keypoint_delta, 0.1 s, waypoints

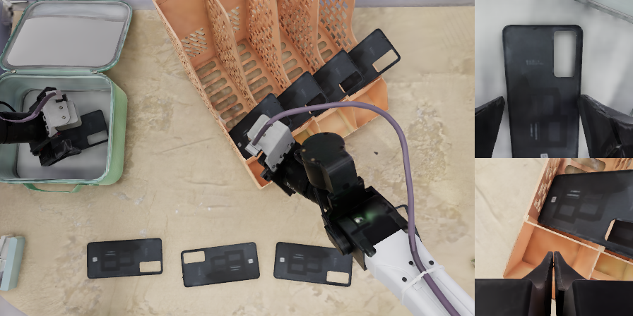R 45 619 76, -60 66 46, 60 -1 80, 1. L -377 686 145, 54 82 19, 33 0 -94, 76. Camera 713, -2 99 13, 100 2 0

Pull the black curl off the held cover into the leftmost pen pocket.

R501500501502500503497500496 L500499500496500515504499490
